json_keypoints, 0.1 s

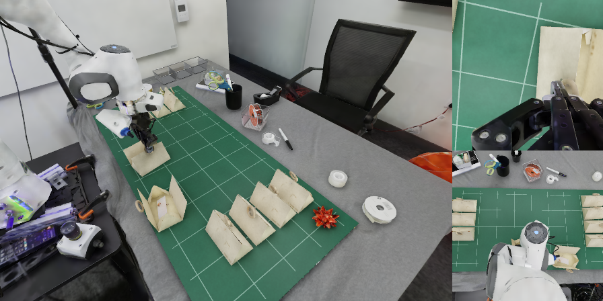R 384 -56 92, -2 1 -100, -18 98 1, 0. Camera 270 -725 627, 40 62 -68, 81 -59 -5
{"arm": {"points": [387.2, -56.5, 211.9, 386.2, -65.7, 91.8, 382.6, -46.0, 92.0]}}

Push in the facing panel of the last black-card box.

{"arm": {"points": [380.2, -46.8, 244.4, 382.1, -56.9, 124.4, 378.8, -37.0, 124.4]}}
